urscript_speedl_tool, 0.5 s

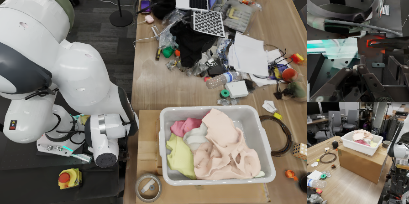R -224 885 373, -21 67 71, 96 1 27, 36. Camera 1008, 1 89 46, 100 -1 0

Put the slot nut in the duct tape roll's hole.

speedl(in_tool([-0.001, 0.000, -0.001, 0.00, 0.00, 0.00]), a=5)
rq_move(254)
